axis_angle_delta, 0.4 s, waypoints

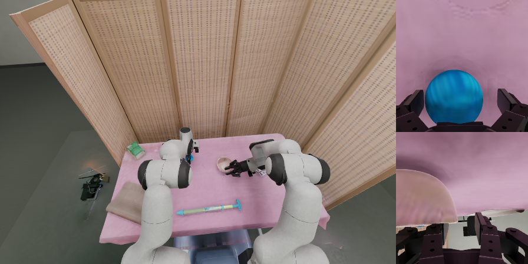R 522 -134 64, 1 90 -43, -100 4 6, 32. L 664 145 32, -2 0 -100, -100 -5 2, 85. Camera -57 72 1115, 68 -1 -73, -4 -100 -3

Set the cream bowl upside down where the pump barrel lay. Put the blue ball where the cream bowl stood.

right position: 0.8 0.1 -0.5; rotation: 0.87 -0.49 0.02 0.9; gripper: 0.0
left position: 0.7 -0.2 -0.4; rotation: 0.49 -0.87 0.01 0.7; gripper: 4.2
